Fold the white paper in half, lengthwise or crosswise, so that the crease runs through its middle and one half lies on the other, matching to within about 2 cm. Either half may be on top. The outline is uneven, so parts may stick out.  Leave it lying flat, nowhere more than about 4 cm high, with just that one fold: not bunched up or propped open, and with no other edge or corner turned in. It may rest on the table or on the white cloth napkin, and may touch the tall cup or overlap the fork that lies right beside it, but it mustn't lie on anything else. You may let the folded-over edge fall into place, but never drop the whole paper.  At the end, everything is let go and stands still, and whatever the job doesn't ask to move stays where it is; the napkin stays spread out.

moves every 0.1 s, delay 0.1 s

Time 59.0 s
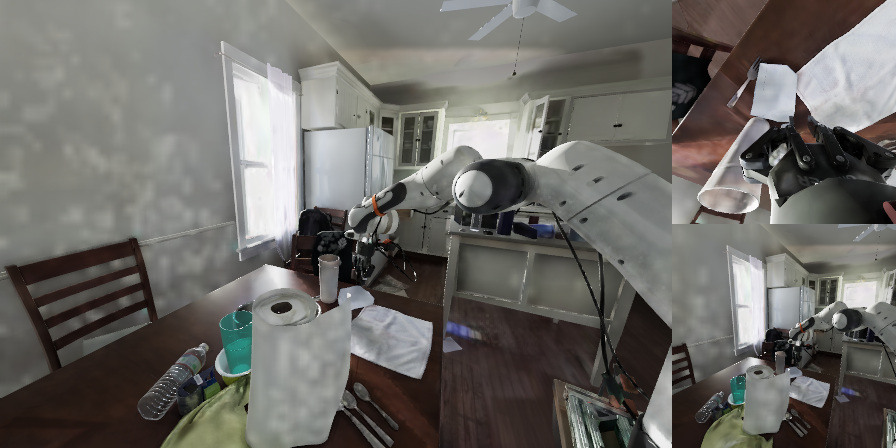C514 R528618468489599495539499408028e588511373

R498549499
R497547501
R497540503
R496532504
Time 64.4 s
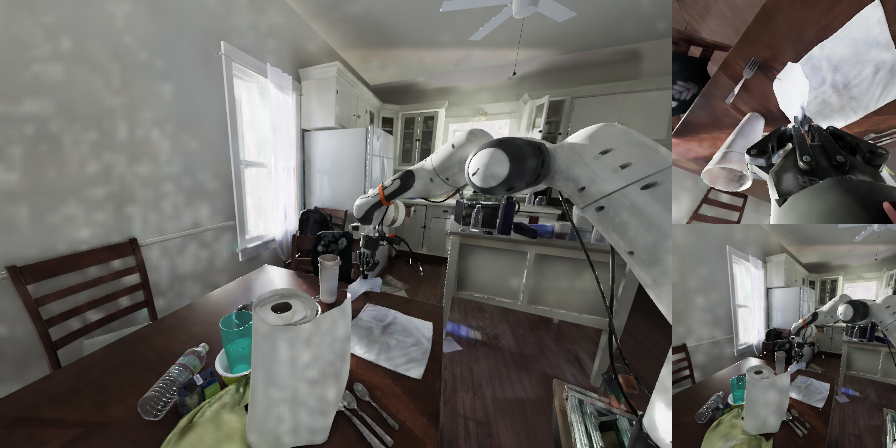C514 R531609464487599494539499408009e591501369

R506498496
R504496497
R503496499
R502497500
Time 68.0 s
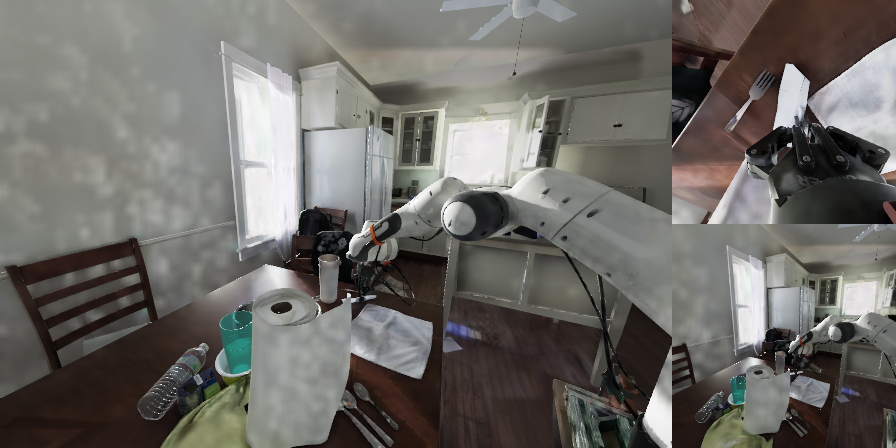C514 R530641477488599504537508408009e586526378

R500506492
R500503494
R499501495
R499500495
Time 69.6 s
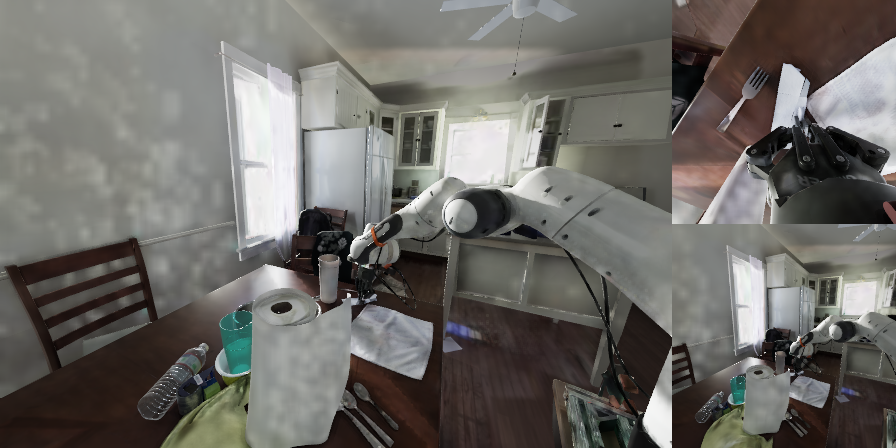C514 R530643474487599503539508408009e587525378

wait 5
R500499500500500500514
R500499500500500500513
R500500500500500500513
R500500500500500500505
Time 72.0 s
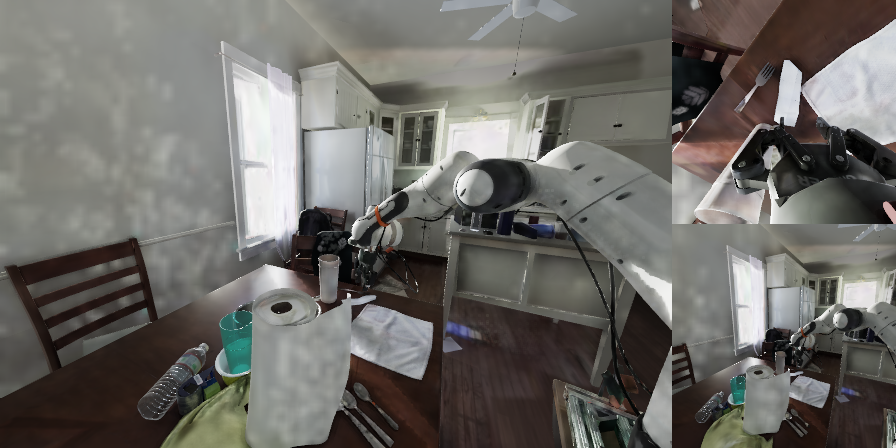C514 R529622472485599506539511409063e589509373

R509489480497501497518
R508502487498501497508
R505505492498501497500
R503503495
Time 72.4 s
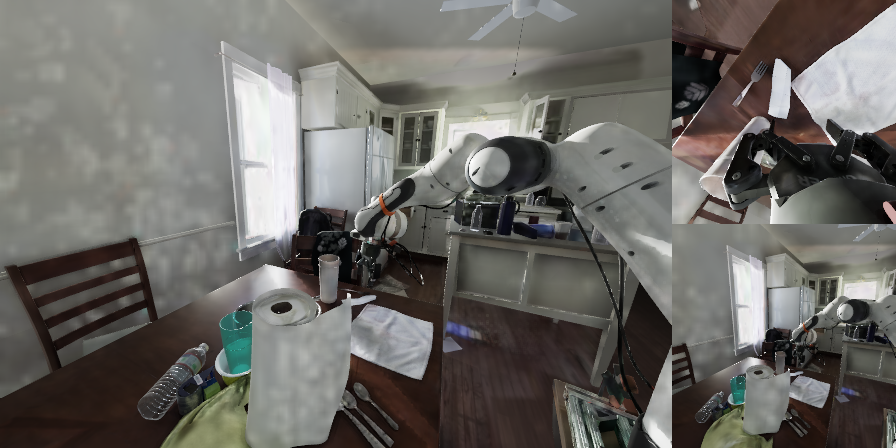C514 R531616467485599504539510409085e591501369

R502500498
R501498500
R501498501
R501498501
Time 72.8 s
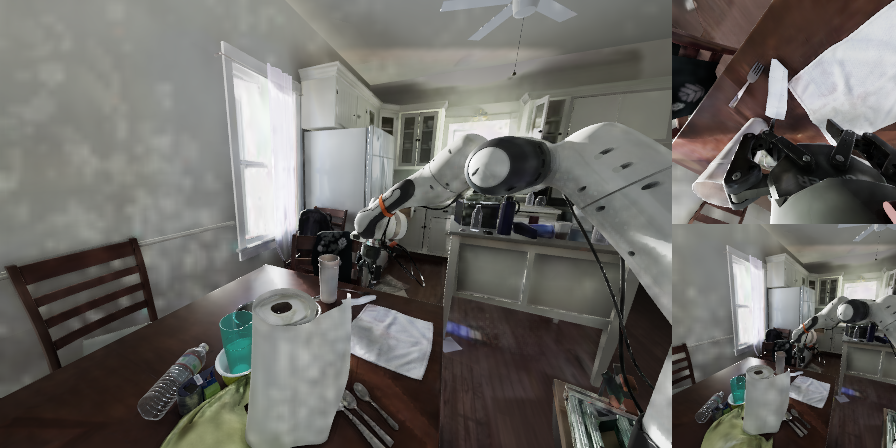C514 R532617466486599503539508408085e591501368

R501498502
R500499502
R500500502
R499500502
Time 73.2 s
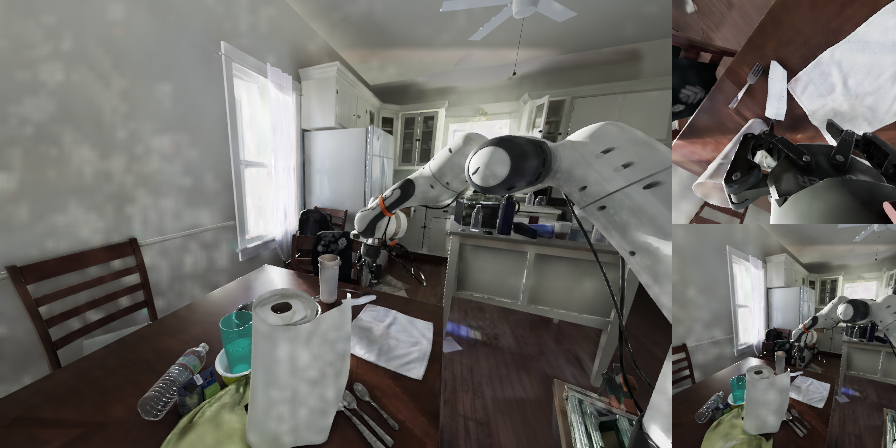C514 R532616466487599503539508408085e591501368

R499500502
R499500502
R499501502
R499501501
R499502501
R499502501
R499502501
R499502501
R499502501
R499502501
R499501501
hold
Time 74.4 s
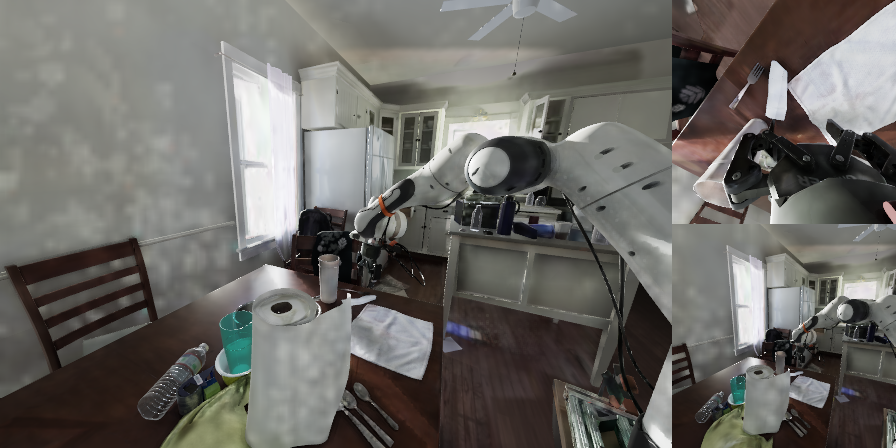C514 R532616466487599503539508408085e591501368

done
